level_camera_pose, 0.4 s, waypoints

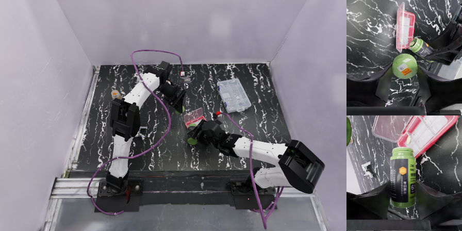R 89 886 397, -39 66 64, 73 65 -22, 49. L 16 826 517, 66 73 -15, 44 -55 -71, 48. Camera 952, -1 87 50, 100 2 0
R522722349461566564573565478049 L504707379566573485544445429048

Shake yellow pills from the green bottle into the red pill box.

R522721349461565565572566479007 L504707379566573484544445429004
